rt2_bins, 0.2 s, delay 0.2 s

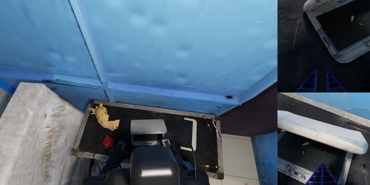R 288 -143 132, 80 30 -52, 35 -94 -1, 0. L 267 112 81, 68 -36 -63, -49 -87 -2, 17. Camera 56 25 1299, 47 -3 -88, -6 -100 0

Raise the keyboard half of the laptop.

0 134 144 125 129 125 138 255 131 108 119 130 132 112 216
